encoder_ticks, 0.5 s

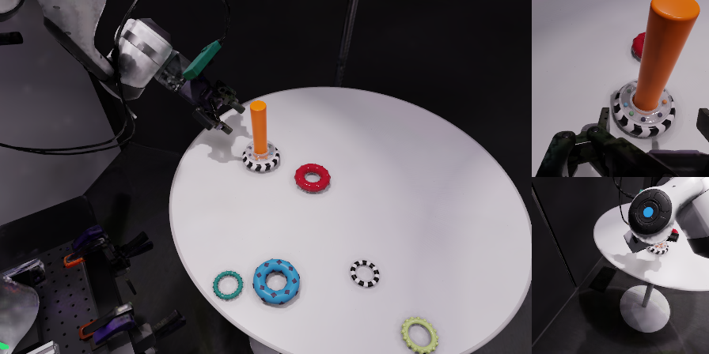R joints 17 33 17 -111 -79 118 -42, 619 188 116, 54 -60 -59, -75 -66 -1, 87. Camera 317 -470 691, 34 58 -74, 86 -51 0
2238,2418,2243,787,1148,3391,1567,87

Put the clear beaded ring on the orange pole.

2242,2421,2242,784,1152,3369,1570,88
